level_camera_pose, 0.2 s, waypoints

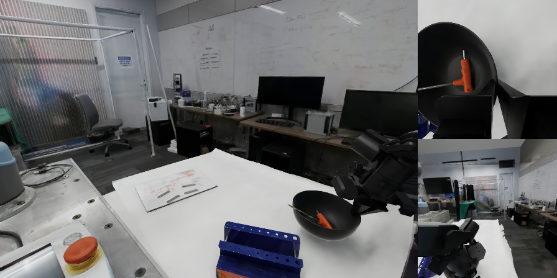R 399 393 463, -21 94 25, 96 25 -13, 2. Camera 490, -1 34 94, 100 2 0
R600598366479594525596525487002

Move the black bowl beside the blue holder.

R584596376483595527594524475000
